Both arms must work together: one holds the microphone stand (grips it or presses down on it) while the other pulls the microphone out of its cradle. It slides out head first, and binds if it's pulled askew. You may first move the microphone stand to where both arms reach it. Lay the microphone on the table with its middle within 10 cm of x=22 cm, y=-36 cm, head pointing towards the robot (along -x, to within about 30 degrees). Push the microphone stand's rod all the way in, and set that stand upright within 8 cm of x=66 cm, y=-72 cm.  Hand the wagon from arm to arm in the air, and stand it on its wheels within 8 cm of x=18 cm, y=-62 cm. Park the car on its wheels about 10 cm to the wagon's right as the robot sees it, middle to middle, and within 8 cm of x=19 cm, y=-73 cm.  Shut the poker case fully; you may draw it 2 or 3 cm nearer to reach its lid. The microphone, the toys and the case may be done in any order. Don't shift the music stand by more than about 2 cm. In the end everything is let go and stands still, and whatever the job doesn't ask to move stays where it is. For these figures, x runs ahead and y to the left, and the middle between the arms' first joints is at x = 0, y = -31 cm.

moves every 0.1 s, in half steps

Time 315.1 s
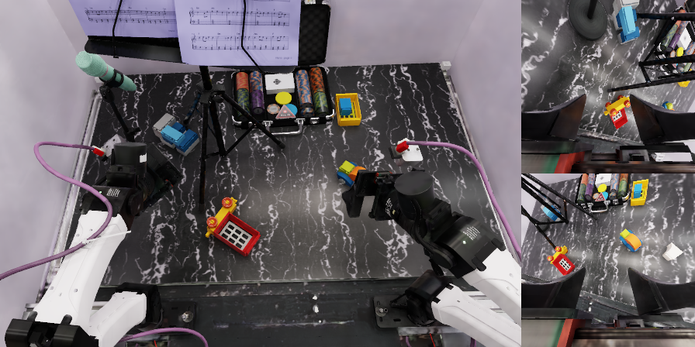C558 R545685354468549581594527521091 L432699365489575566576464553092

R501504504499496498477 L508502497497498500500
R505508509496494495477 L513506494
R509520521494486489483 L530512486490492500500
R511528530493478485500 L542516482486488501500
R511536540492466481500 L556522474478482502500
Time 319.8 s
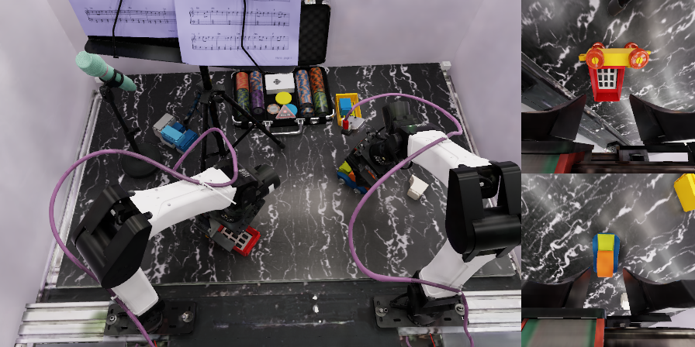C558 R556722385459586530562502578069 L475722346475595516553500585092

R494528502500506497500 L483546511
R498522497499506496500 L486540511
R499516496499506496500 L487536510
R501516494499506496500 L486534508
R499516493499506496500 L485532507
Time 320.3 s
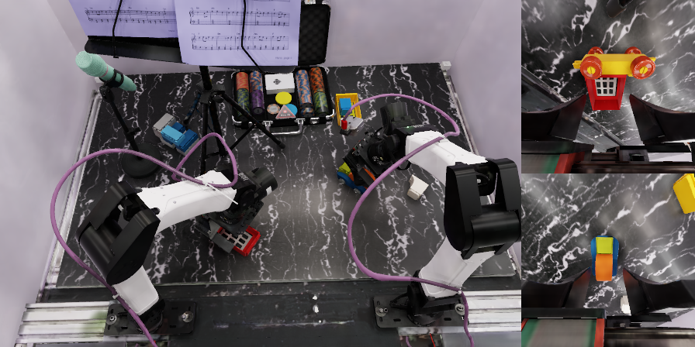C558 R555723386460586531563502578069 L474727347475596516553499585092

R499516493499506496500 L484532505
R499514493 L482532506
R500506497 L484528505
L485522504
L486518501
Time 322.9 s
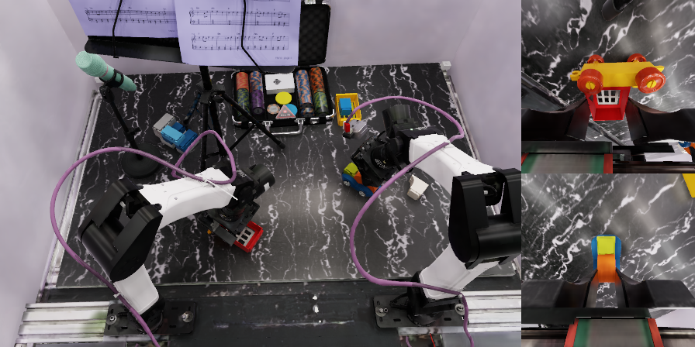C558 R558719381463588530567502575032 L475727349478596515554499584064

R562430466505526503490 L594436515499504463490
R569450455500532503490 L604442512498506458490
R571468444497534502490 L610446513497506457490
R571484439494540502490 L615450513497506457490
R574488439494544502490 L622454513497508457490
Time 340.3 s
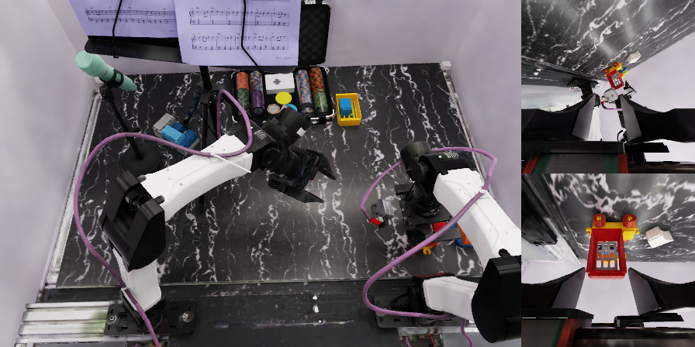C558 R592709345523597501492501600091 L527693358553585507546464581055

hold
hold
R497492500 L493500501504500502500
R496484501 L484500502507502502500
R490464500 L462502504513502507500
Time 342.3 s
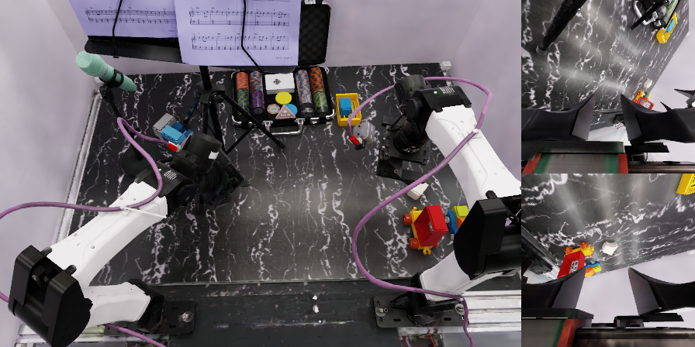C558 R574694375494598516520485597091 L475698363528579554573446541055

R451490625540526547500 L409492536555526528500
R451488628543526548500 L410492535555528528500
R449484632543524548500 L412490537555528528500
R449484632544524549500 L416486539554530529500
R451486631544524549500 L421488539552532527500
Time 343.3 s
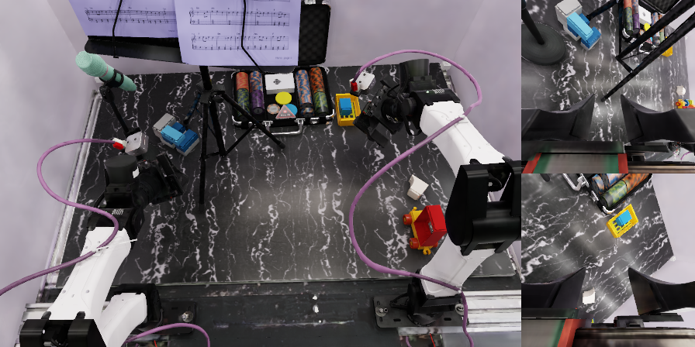C558 R562699411465576555556470577091 L438702373522553582591459502055

R456478629544522549500 L440504553539532523500
R455472630545522551500 L440504553539532523500
R456470629547522550500 L440502553540532525500
R455466627547522550500 L437498552543532525500
R453466624548520548500 L435498554543532525500
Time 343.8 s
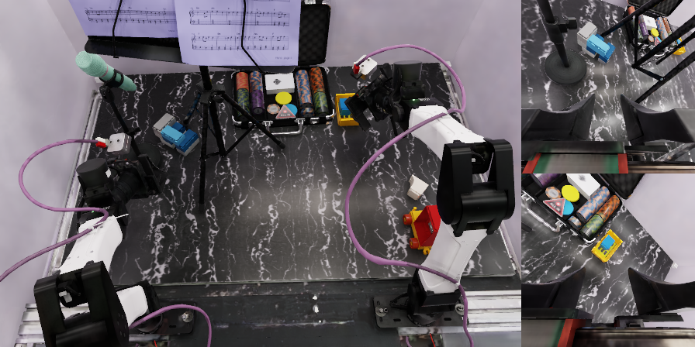C558 R557703429460556573574473562091 L423708381524543587594469489055

R454464623551522549500 L435498554544532526500
R452464620553522547500 L434498552542530528500
R451464615553524547500 L434494552544530529500
R451462612554524546500 L431488552545530528500
R454456613556526545500 L426482558546528530500
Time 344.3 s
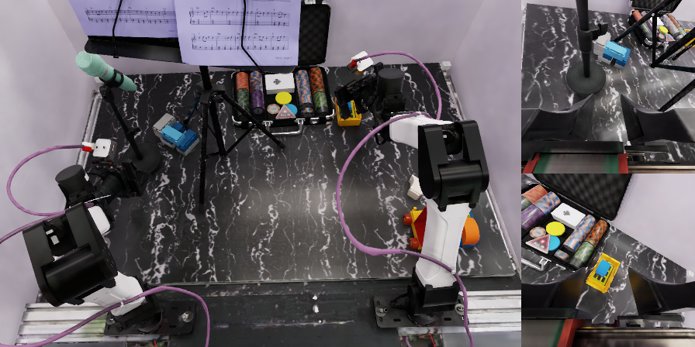C558 R551709445461537585585479548091 L411715386529534589595479478055

R455442617559528545500 L429474559546526530500
R456426622563528547500 L435472554544526529500
R458418618566528548500 L454472542537524524500
R461420612563528547500 L466474532532520521500
R475422578551520536500 L482476522522516515500
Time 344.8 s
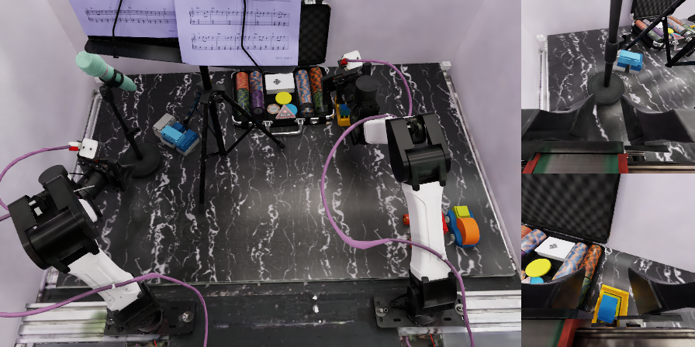C558 R544715464471511595595488530091 L399715393533522592594493468055

R479422567543516532500 L491478517517514512500
R483418559540514527500 L494480515513510510500
R481416566538512526500 L493482513511508507500
R480432546532508521500 L493488511508508507500
R480450533524504517500 L495490509507508505500
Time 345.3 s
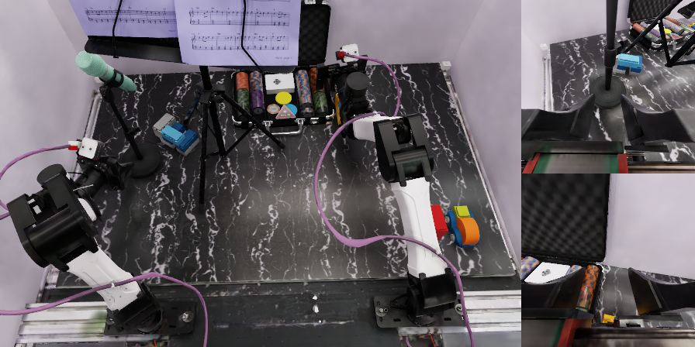C558 R541711476479495598598495520091 L399713394535519592593498465055

R482452529521502514500 L493492508505506503500
R485444532521502514500 L495498504
R485448530517500512500
R484458525514500512500
R485464520513500510500
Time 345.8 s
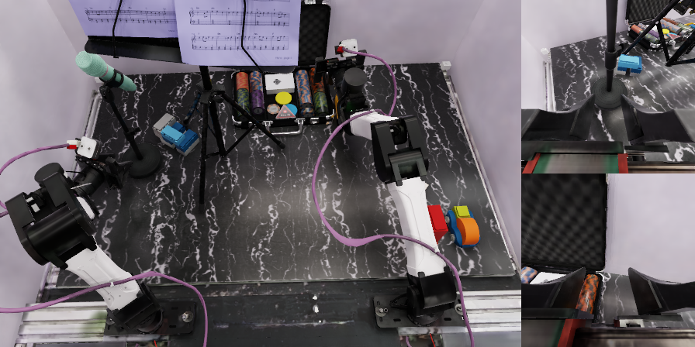C558 R540709480481490598598497519091 L398713395538517591592500462055

R486468518512500509500
R485470517511500507500
R484466518512498509500
R486464514512498509500
R485464510512498509500
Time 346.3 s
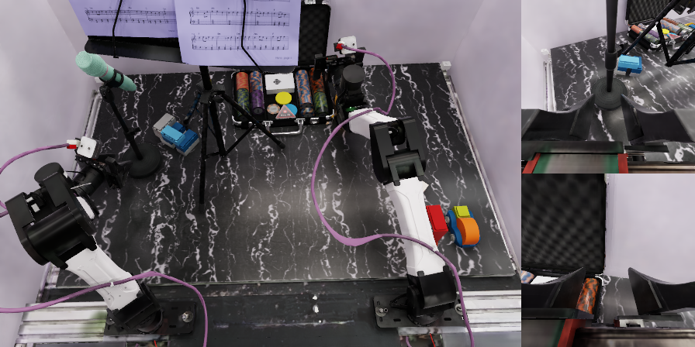C558 R540709483482490598598497518091 L398712395538517591592500462055

R487468506512498509500
R487466506513498507500
R487464506513498507500
R485464504513498507500
R487464503513498507500
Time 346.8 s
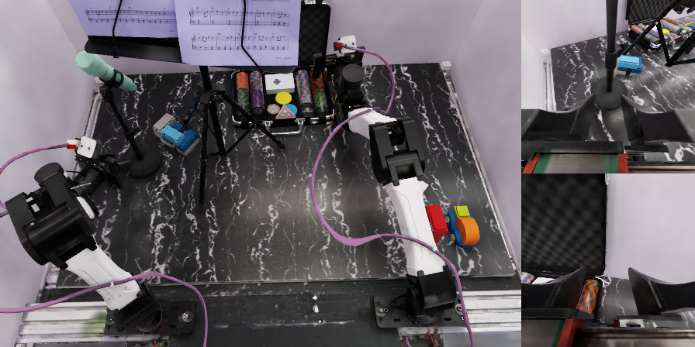C558 R539708484482489598598498518091 L398712395538517591592500462055

R490470500511498507500
R494478499508500504500
R500488500
R503496500
hold
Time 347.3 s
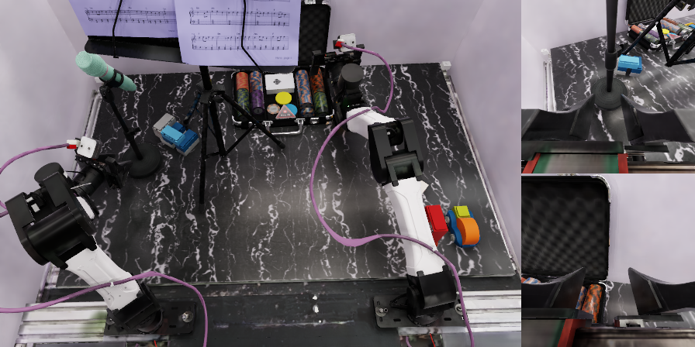C558 R538705484482484597598500519091 L398712395538517591592500462055

hold
hold
hold
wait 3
R502498499500500500460 L505500509
R502492499500500500460 L509502518
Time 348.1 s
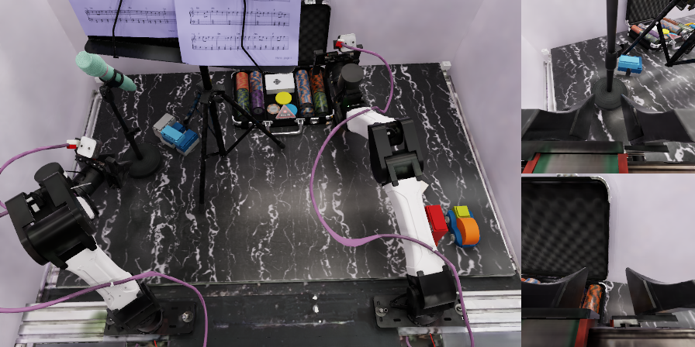C558 R538705484482484597598500518067 L398712396537517591593501462055

R500482503500500500460 L518504539
R499474506500500500477 L528510555
R499474506500500500481 L529510546
R498476514497500500492 L525508544
R496484521 L515506539
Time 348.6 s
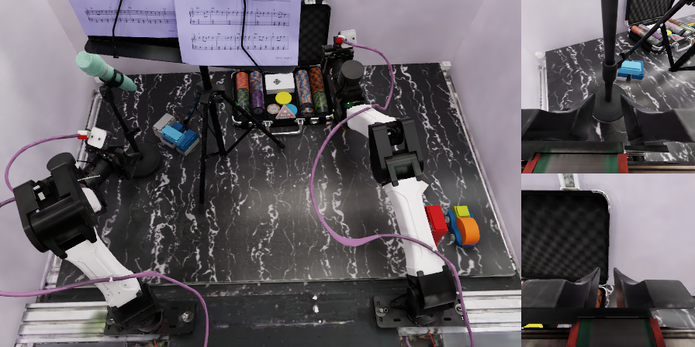C558 R538700485482482597598500518030 L401714403538517591592501461055

R497488525 L515504542
R498504520493500498500 L517504535
R498524520490500497500 L518504526
R498530520488500497500 L512502521
R499524521490500497500 L509502518
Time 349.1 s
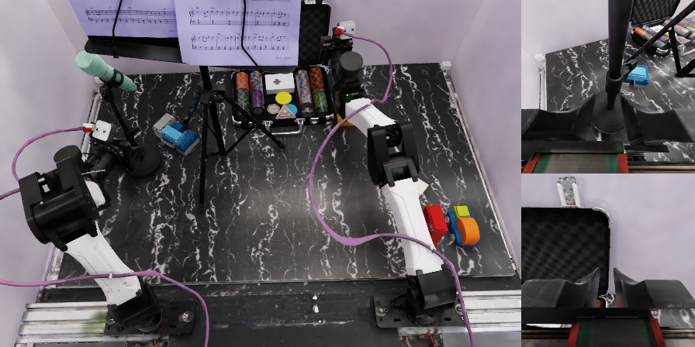C558 R537697490482480596598500518030 L403714409537517591593501462055

R501520520490500497500 L511504517
R500516516490500497500 L514504514
R500516516490500497500 L511502511
R500518516490500497500 L511500507
R503518513492500499500 L509500505
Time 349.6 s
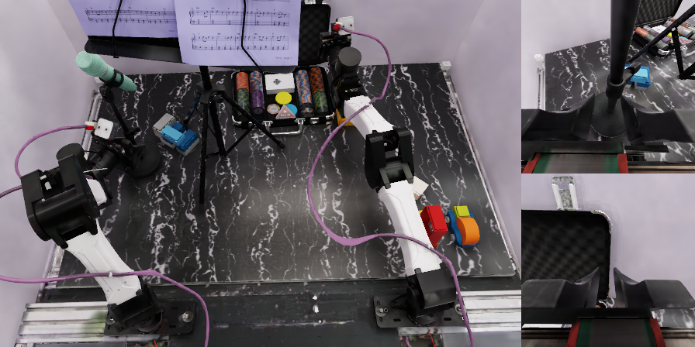C558 R536696493482480596598500518030 L403715410537518591593501463055

R502522509490500497500 L509500505
R504526505490500497500 L509500505
R504520502490500497500 L508500504
R504512502493500498500 L504500502
R504510502494500499500
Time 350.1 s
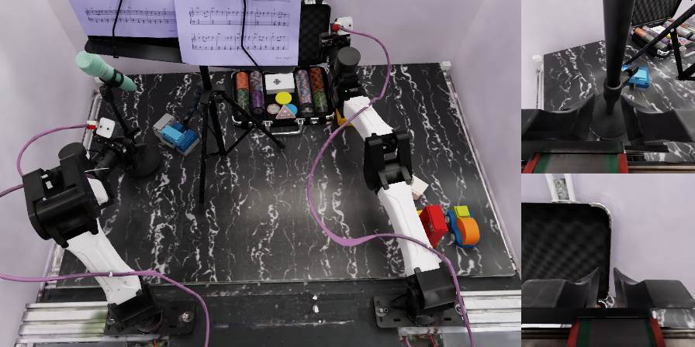C558 R536698493482483597598500518030 L404715411537517591593500462055

R503508500
R503504500
hold
hold
hold
R499498498500498500469 L500500500500500500460
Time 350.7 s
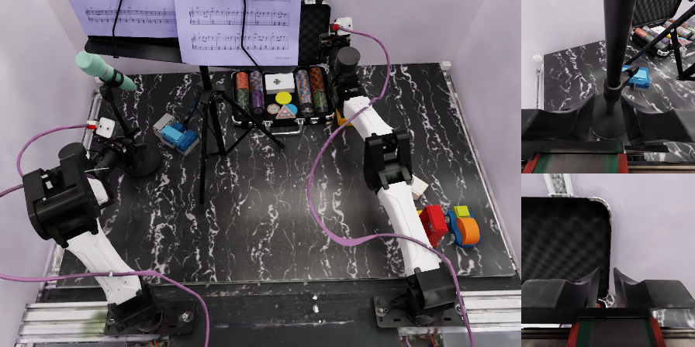C558 R536699493482484597598500518025 L404715411537517591593500463049

R500498500500500500469 L500500500500500500460
R500498500500500500480 L500502500500500500460
R496498498500498500496 L497500500500500500483
R496498498500498500495 L499502498499500498485
R497498500500498500495 L499502498499500498485
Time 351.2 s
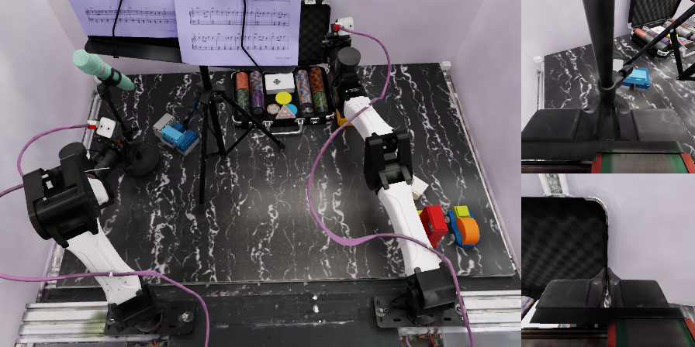C558 R537699494483484597599500517005 L404715411537517591593501462015

L502502499499500498485
R498498497 L502490499
R497498492 L502478499
R496498482502498499495 L492464486
R499498476502498499495 L483448475
R499500470 L477440462
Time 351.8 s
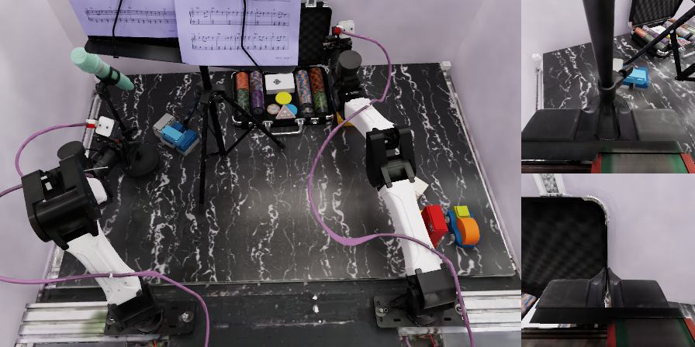C558 R537699491483482597598500517005 L404714410537520591593498463015

R499500470502498499495 L470436455
R499500473 L472434458509504505490
R498502471 L483430465515508509490
R499504473 L495428471519512511490
R497504474 L503426475520514512490
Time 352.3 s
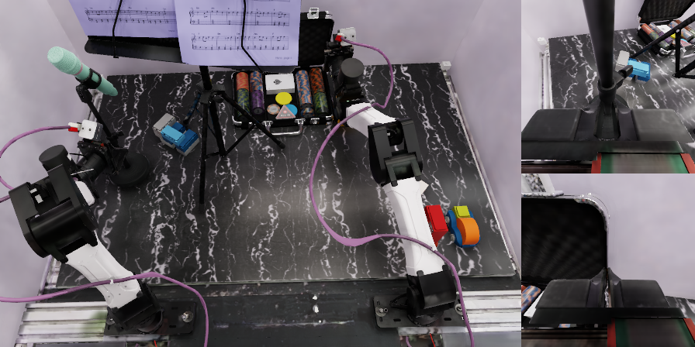C558 R538699485482481596598498518005 L397714403533525591595491469015

R496502482 L506426482523516513490
R498502484494500502495 L510426490524514514490
R498504484492500503495 L512428496525514516490
R498504481491500502495 L512428499528514516490
R496502485492500503495 L512428499528514516490
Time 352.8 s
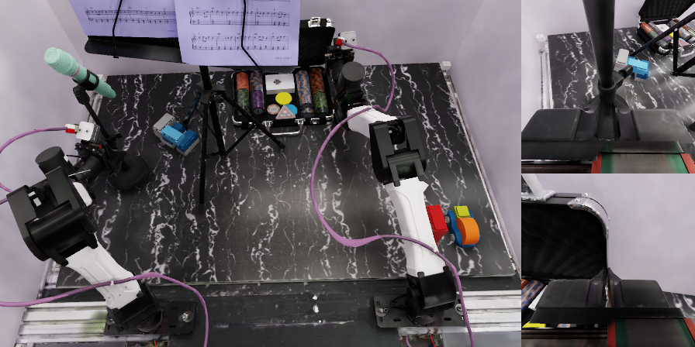C558 R538700482482482597598498518005 L396713402533526591594489468015

R497502487494500502495 L512428499528514516490
R497502490494500502495 L510428500527514515490
R497502492495500504495 L504434505525510516490
R496500495 L499452506520508512490
R496500495 L497476505512504509490
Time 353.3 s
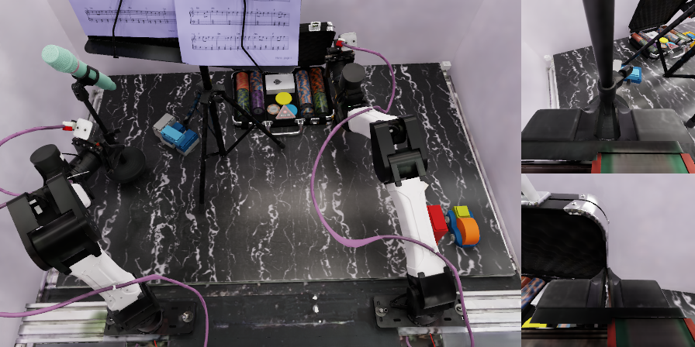C558 R538700481481483597598498518005 L398704401538518591592499461015

R496498495 L495496504
R498500497 L495506504
R496498498 L495510504
R497498500 L495508504
R497498500 L495508504
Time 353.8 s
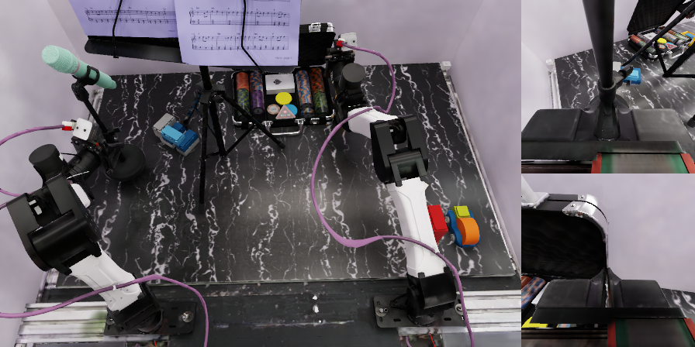C558 R538701481482484597598498518005 L398703401539516591592501460015

L495508504
L495508504
R497498500 L495508504
L495508504
L495508504
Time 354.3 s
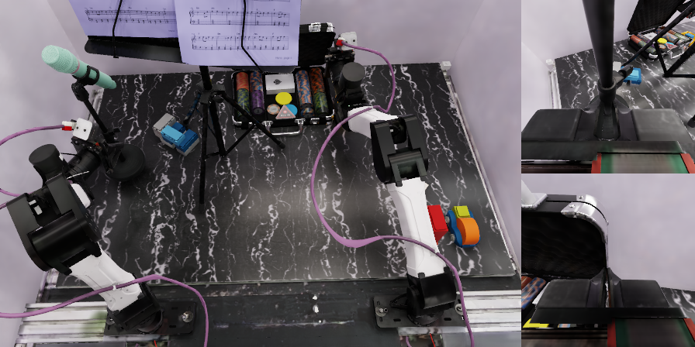C558 R538701481482485597598499518005 L398703401539516591592501461015

L497508502
L497504502
hold
hold
hold
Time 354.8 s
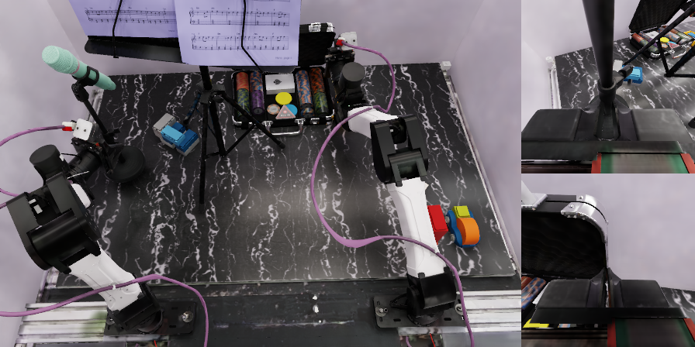C558 R538701481482485597598499518005 L398704401538518591592500462015

hold
hold
hold
hold
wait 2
R498500494497500500540 L501498492
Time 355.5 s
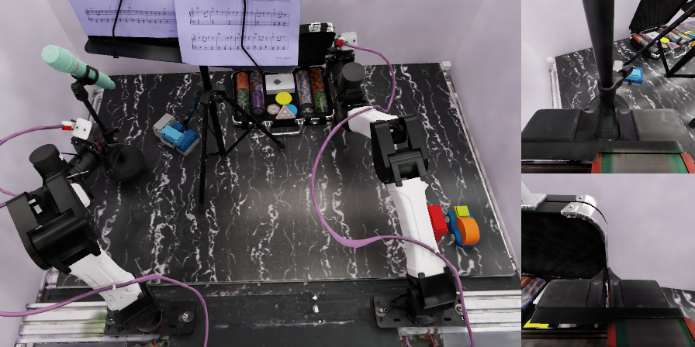C558 R538701481482485597598500518007 L398704402538517591592500462015

R500500487494500499540 L502498483
R505500473491500495540 L501494463
R513486464493502488524 L502490445
R524470453492502483520 L504486418500500500490
R529464446492504481512 L513478400
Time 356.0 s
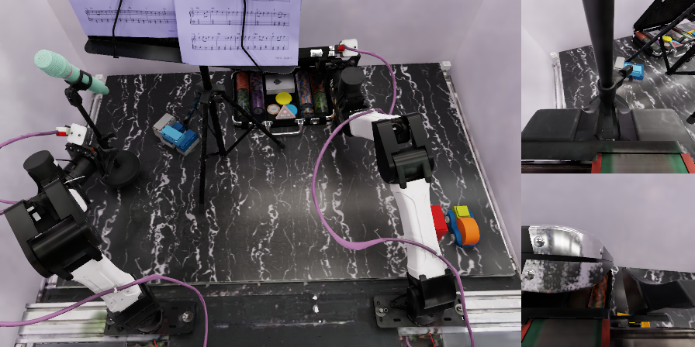C558 R537708473481500598598507519065 L395704396534519592594500466015

R531474442491502476500 L528476396503506500490
R529472444495502474500 L537478399502510499490
R529490444495502468500 L556486407500512497490
R529510444496502462500 L570490414498514494490
R526524446496500460500 L587494423497514492490
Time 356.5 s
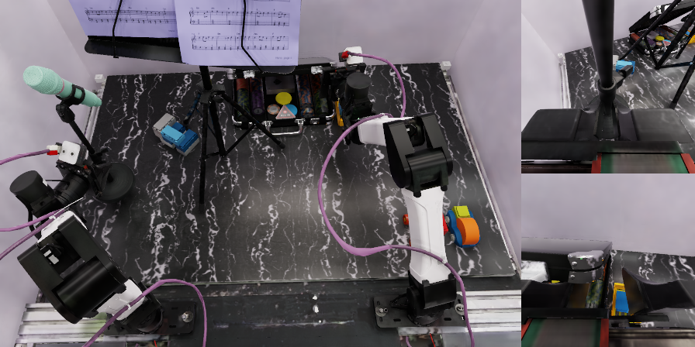C558 R540708460480511597598505519065 L397697382531517593595504468015

R526526449498500456500 L599494429495514491490
R524520453501498456500 L604494435495514491490
R524512456505498458500 L605498440494514489490
R523500461507498461500 L606502444491512489490
R524492466511500466500 L599508445489508486490
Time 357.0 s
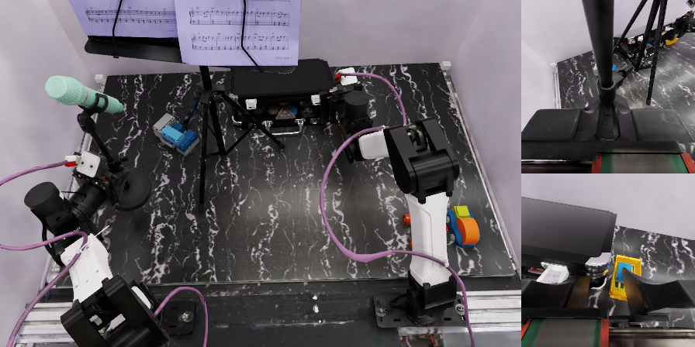C558 R540720445478526594597494524065 L414688371538514592592509461015

R525482470514500469500 L593514444486504486490
R526484469515502470500 L586516447483502485490
R528486468515502473500 L582520448482500484490
R528482468517504476500 L577522452480498485490
R527474463518504478500 L572526453479496483490
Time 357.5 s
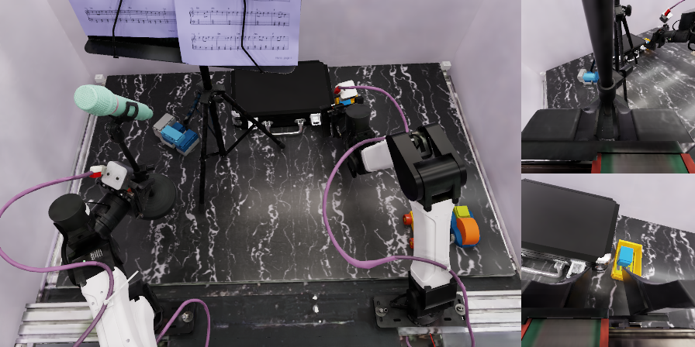C558 R541722435479530593596491525065 L433681362544511589589510455015

R526466462519502479500 L569526455479494486490
R521452455522500480500 L563526460479492486490
R516442452525500480500 L558522467481488489490
R507432448528496480500 L551522480484486492490
R500426449529494482500 L546520494488482494490
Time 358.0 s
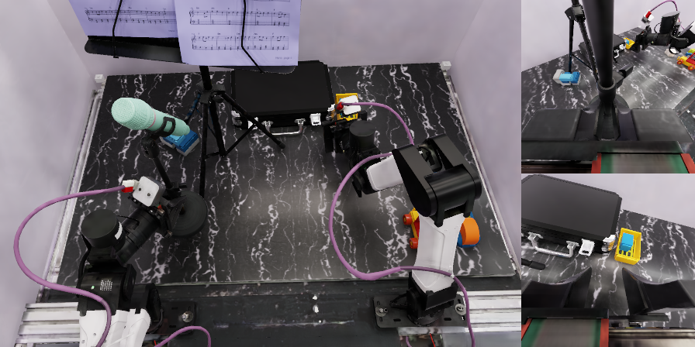C558 R541719421477528593596490527065 L452683352553515583584503446015

R493420452532490482500 L540528512492478496490
R488416456534488481500 L535530526499474496490
R484416457534486481500 L535536538503472495490
R480418455534484481500 L538542549505470493490
R478420453534484481500 L545534551508472491490
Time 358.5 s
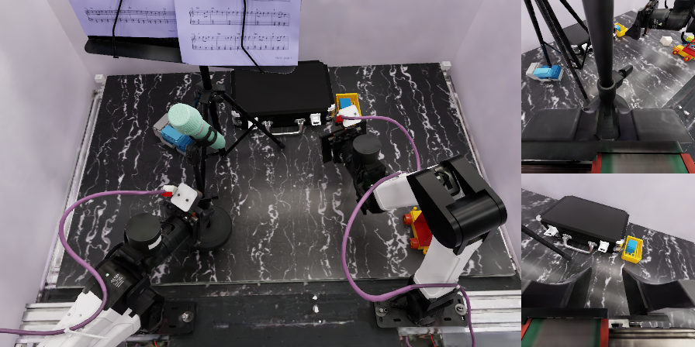C558 R536709409469520593594488533065 L464692350555525580582502443015

R477422452534484481500 L551516552514476486490
R476424450534484481500 L558502548519478482490
R476426450532484482500 L562492546523480477490
R476426450532484482500 L566490542523484477490
R476430450531484481500 L569488539523486474490
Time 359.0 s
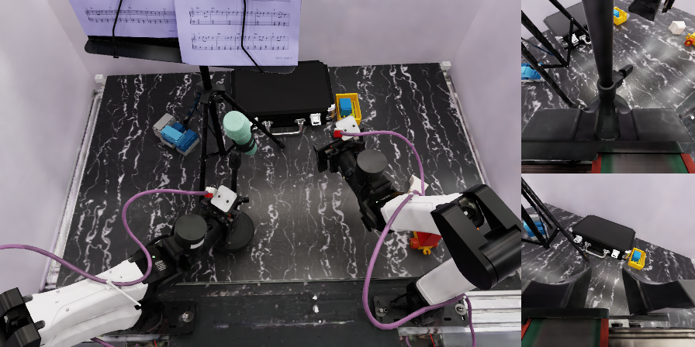C558 R529694395457507590589485543065 L479706354551531580583506445015

R476436447529484479500 L565492538522486473490
R475444446528486478500 L562496533520486474490
R476452447525486477500 L551498529519486472490
R476454447525488477500 L538496526519486472490
R480456449524490476500 L521494524519486472490
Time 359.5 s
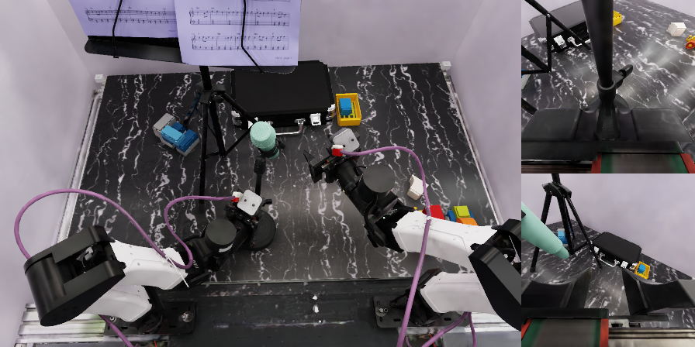C558 R521682382446496584583481552065 L490714357552527581583506445015

R480458449524490476500 L506506518514488479490
R480458452524492476500 L495508509510490484490
R481462454525494477500 L485510504507490489490
R480464455524494476500 L474526493498492501490
R481462456525496477500 L464542487493492511490
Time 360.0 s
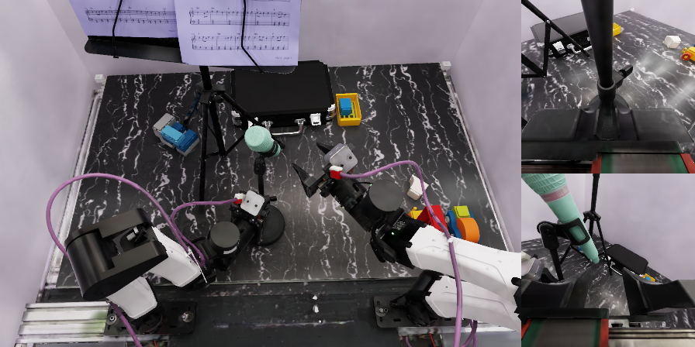C558 R513671366433487574574476563065 L494715360552518583585502447015

R482458458528496478500 L457560481488494520490
R478450459529498479500 L451576477483494526490
R476444460531498481500 L451576477483494526490
R476438463530498484500 L451576477483494526490
R486442483529504485500 L451574477483494526490
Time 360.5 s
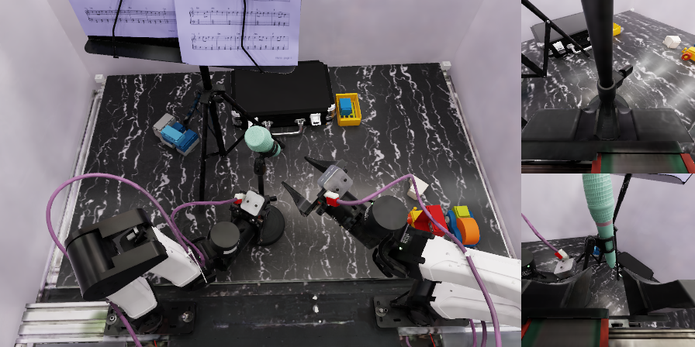C558 R507664353424484564565469569065 L494715360552518583585502447015

R487442493527506486500 L451574477483494526490
R486448498527508486500 L451574477483494526490
R483450498526506487500 L451574477483494526490
R487454503524508489500 L451574477484494525490
R487458510524510489500 L455572479484494525490
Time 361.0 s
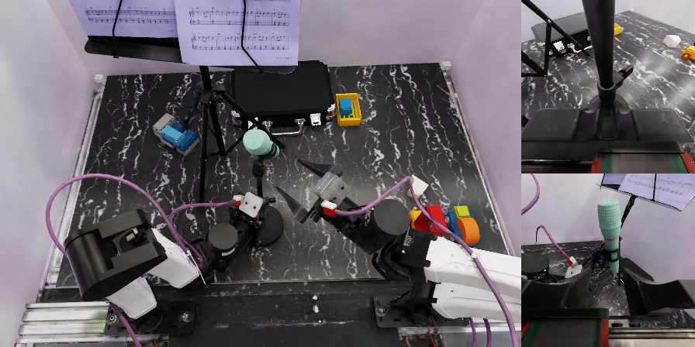C558 R504659348422482559562466571065 L493715360552518583584502446015

R487460516524510489500 L458570482483494524490
R485462517523510490500 L462570484481494525490
R484464518523510490500 L462570484481494525490
R485466517523510490500 L463570486481494525490
R486466521521510491500 L462572484481494525490
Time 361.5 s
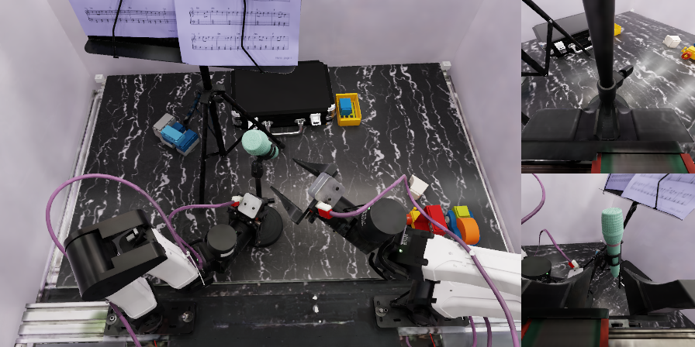C558 R502657347421481558560464571065 L493715359552517583585502447015

R485466527521510491500 L463570486481494525490
R485466527521510491500 L463570486481494525490
R490468526521512491500 L463570486481494525490
R496470524522512493500 L465570484481494525490
R497470522521512494500 L465570484481494525490
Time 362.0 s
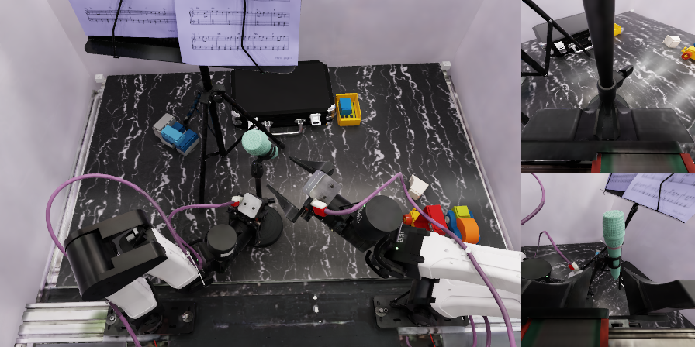C558 R500656347420482558560463571065 L493715359552517584585502447015

R497472522521512494500 L463570486481494525490
R497472522521512494500 L463570486481494525490
R499472521521510494500 L463572486481494525490
R504476515518508496500 L465570484481494525490
R507480509515506496500 L465570484481494525490
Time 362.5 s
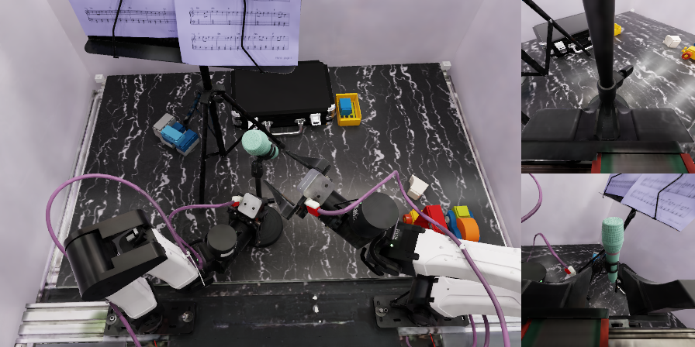C558 R499653349421479558561459568065 L493715359552517584585502447015

R506490508509506495500 L463570486481494525490
R505498506505504496500 L463570486481494525490
L465570484481494525490
R500506500 L465570484481496525490
R499506498 L465570484481494525490
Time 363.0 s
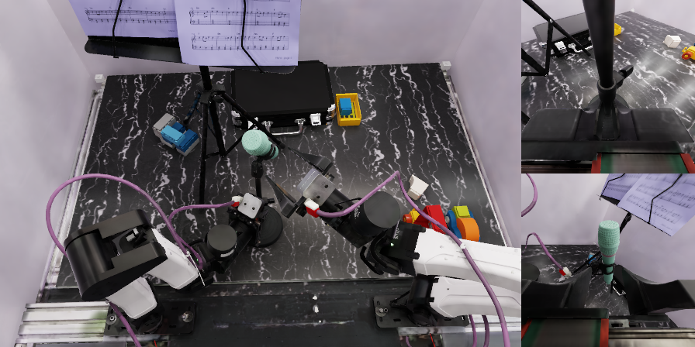C558 R499652350422478559562455564065 L493715359552517584585502447015

R499506498 L465570484481496525490
R499506498 L465572484481496525490
R499506498 L465570484481496525490
R499506498 L465570484481496525490
R499506498 L466570483481496525490
R499506498 L466568483483496524490
R499506498 L466568483483496524490
R499504498 L466568483483496524490
R499506498 L466568486481496525490
R499506498 L466568486481496525490
R500504500 L466568486481496525490
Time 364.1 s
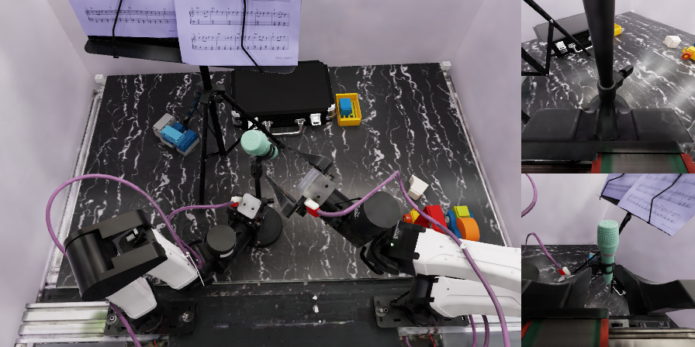C558 R499652350422478559562455565065 L492715359552517584585502447015

R500506500 L469568484481496525490
R493500508498502497500 L469568484481496525490
R486496511498502494500 L469568484481496525490
R470486526497504492500 L466568486481496525490
R462474535495504494500 L466568486481496525490
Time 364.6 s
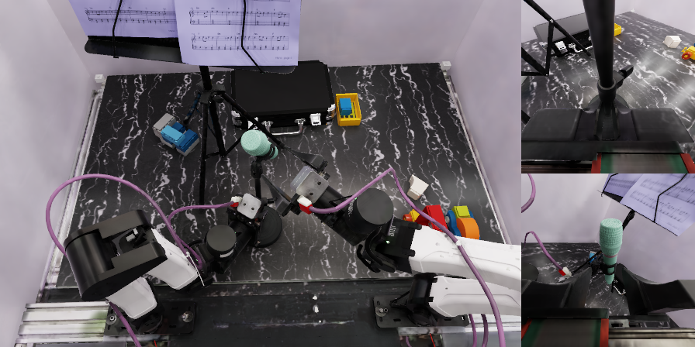C558 R498653351422481559561455565065 L492715359552517584585502447015

R468472533496504495500 L466568486481496525490
R472480530 L469568484481496525490
R477486523 L469568484481496525490
R476486521 L469568484481496525490
R476484519 L466568486481496525490
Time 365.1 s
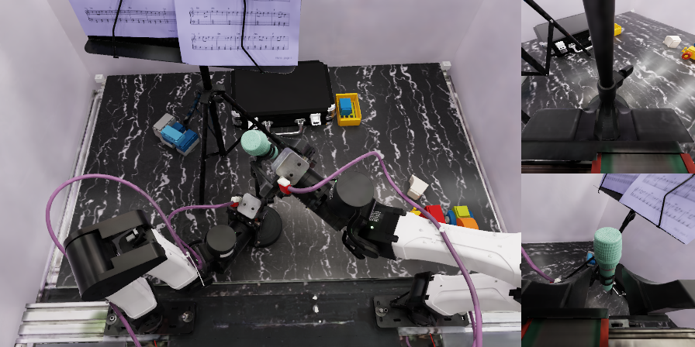C558 R492651357423485562562455564065 L492715359552517584585502447015

R478480515 L466568486481496525490
R483480508 L466568486481496525490
R485478507 L469568484481496525490
R485480507 L469568484481496525490
R483478511 L469568484481496525490
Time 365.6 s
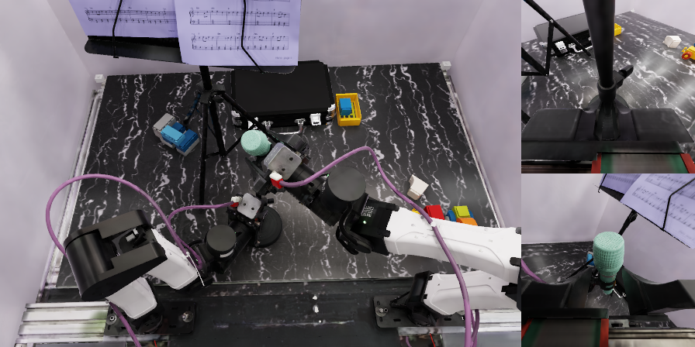C558 R489651359423486563561455565065 L492715359552517584585502447015

R483478511 L468568485481496525490
R488478507504498505500 L466568486481496525490
R492478503504498505500 L467568488481496525490
R496480501504498505500 L468568485481496525490
R496480501504498505500 L469568484481496525490
R496480501504498505500 L469568484481496525490
R496480501504498505500 L468568485481496525490
